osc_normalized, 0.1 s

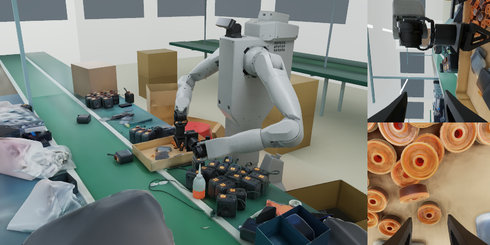R 368 -123 30, 1 0 -100, 1 100 0, 40. L 402 83 191, 0 -100 0, -1 0 -100, 42. Camera 1008 1701 902, -32 -88 -34, -94 34 0

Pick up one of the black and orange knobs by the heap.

[0.001, 0.000, -0.004, 0.000, 0.005, 0.004, 0.55, 0.000, 0.000, 0.000, 0.000, 0.000, 0.000, 0.06]
